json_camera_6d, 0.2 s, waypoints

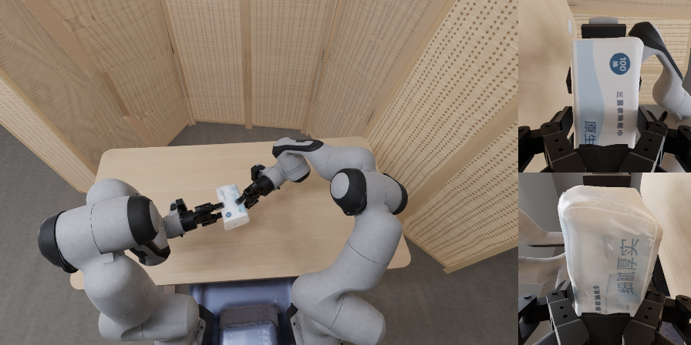R -76 130 1090, -73 58 -36, 0 54 84, 64. L -142 144 1081, 94 -29 17, -1 -54 -84, 68. Camera 1175, 0 -53 -85
{"right": {"position": [-0.076, 0.130, 1.090], "rotation": [-0.681, -0.617, 0.394, 0.003, 0.536, 0.844], "gripper": 0.064}, "left": {"position": [-0.142, 0.144, 1.081], "rotation": [-0.337, -0.792, 0.509, -0.010, -0.538, -0.843], "gripper": 0.068}}

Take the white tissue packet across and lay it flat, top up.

{"right": {"position": [-0.077, 0.129, 1.089], "rotation": [-0.682, -0.616, 0.395, 0.004, 0.537, 0.844], "gripper": 0.022}, "left": {"position": [-0.141, 0.144, 1.080], "rotation": [-0.337, -0.787, 0.516, -0.011, -0.545, -0.838], "gripper": 0.028}}
